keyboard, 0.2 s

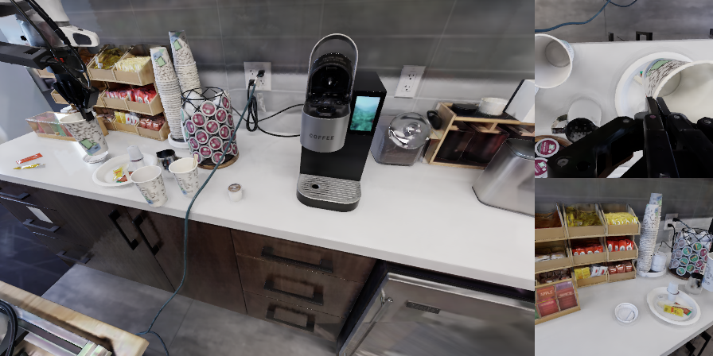R -505 219 585, -10 100 1, -95 -10 30, 4. Camera 495, -2 61 79, 100 3 0

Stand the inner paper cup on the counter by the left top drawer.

> a22 f3 w12 x4
